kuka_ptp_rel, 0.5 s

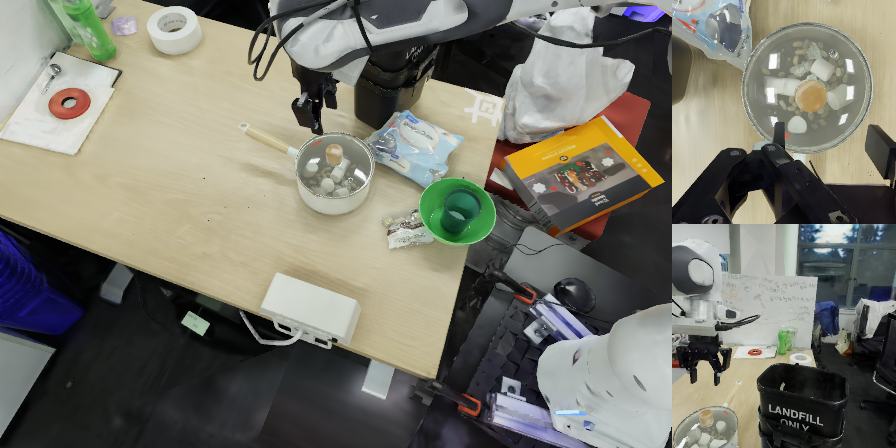R joints 132 -33 -134 -96 -26 109 -7, 617 -117 226, -14 -3 -99, -20 98 0, 62. Camera 307 313 846, 25 -37 -89, -83 -56 0

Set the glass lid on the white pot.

END
